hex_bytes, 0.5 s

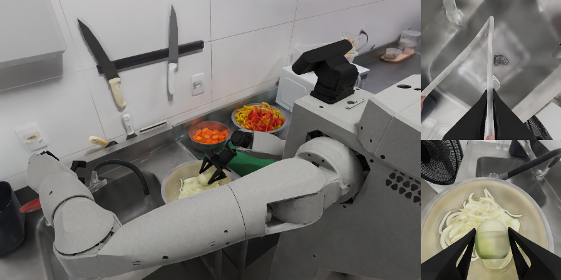R -29 783 748, -69 61 -39, -55 -9 83, 61. L -497 757 624, 15 97 19, 98 -11 -17, 10. Camera 1140, -1 62 79, 100 1 0

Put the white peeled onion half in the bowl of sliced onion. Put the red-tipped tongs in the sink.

6848438E98857AF86DC4294A80BD557257BF8F3FFF
